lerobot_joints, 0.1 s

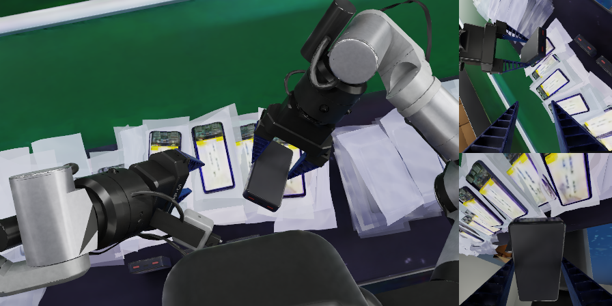R joints -47 -48 28 -94 -98 99 -13, 290 -118 222, -31 47 -82, -58 -78 -23, 65. L joints -92 80 -72 -144 -98 -45 -50, 277 17 335, 18 -58 -79, -63 56 -55, 49. Camera 130 -8 1152, 21 -4 -98, -21 -98 0
{"right_j1.pos": -46.8, "right_j2.pos": -48.4, "right_j3.pos": 27.6, "right_j4.pos": -94.4, "right_j5.pos": -97.5, "right_j6.pos": 99.1, "right_j7.pos": -12.9, "right_grip.pos": 63, "left_j1.pos": -92.0, "left_j2.pos": 79.7, "left_j3.pos": -72.0, "left_j4.pos": -144.2, "left_j5.pos": -98.2, "left_j6.pos": -45.4, "left_j7.pos": -49.7, "left_grip.pos": 48}

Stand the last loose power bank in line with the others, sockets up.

{"right_j1.pos": -59.3, "right_j2.pos": -43.8, "right_j3.pos": 32.6, "right_j4.pos": -71.2, "right_j5.pos": -107.6, "right_j6.pos": 102.1, "right_j7.pos": -24.7, "right_grip.pos": 23, "left_j1.pos": -96.1, "left_j2.pos": 74.6, "left_j3.pos": -70.6, "left_j4.pos": -141.6, "left_j5.pos": -98.6, "left_j6.pos": -48.1, "left_j7.pos": -47.9, "left_grip.pos": 48}
